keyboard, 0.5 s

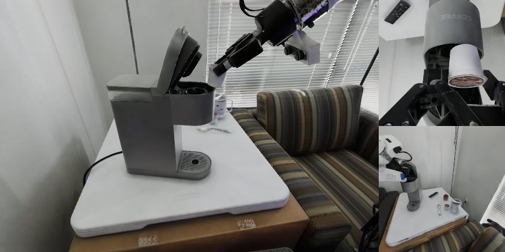R 67 102 440, -76 64 9, -12 0 -99, 50. Camera 432, -1 51 86, 100 1 0

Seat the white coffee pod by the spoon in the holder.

> a22 f10 w4 x40
